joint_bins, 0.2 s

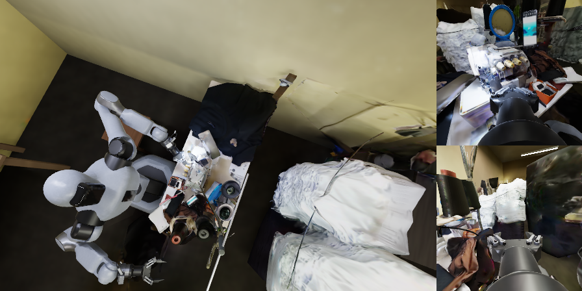R joints -98 62 72 134 41 -36 -28, 413 -331 242, 92 26 -29, 26 -97 -2, 90. L joints 133 -54 -61 -131 -32 4 21, 288 257 91, 76 -44 -48, -50 -86 1, 0. Camera 532 215 1549, -7 17 -98, 94 35 0

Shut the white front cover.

128 128 128 128 128 128 128 255 149 118 107 125 123 119 143 0
